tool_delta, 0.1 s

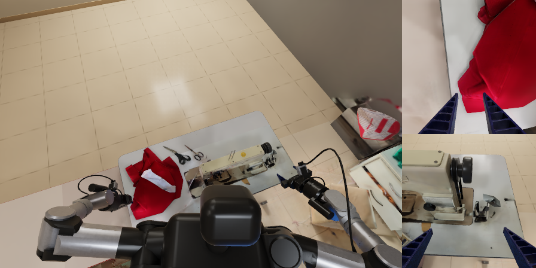R 463 1032 342, -33 58 74, 91 0 40, 103. L -397 1178 199, 16 97 16, 91 -21 36, 38. Camera 1290, 1 88 48, 100 -1 0

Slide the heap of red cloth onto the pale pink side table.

L493496500501501497501
